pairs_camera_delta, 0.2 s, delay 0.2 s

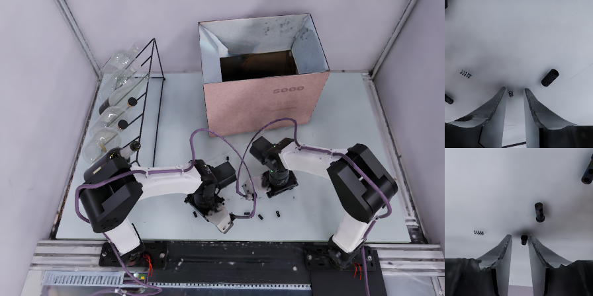R 219 124 1013, 14 49 86, -35 -79 50, 20. L -79 178 991, 0 52 86, -68 63 -38, 19. Camera 954, -3 -51 -86

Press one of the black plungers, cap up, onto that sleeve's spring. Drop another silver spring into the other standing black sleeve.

R: position x=-3 y=-3 z=+3 rotation rx=+0.9 ry=-0.6 rz=+0.5 grip=+1 | L: position x=+5 y=-2 z=+2 rotation rx=+0.5 ry=+0.2 rz=-1.9 grip=+1
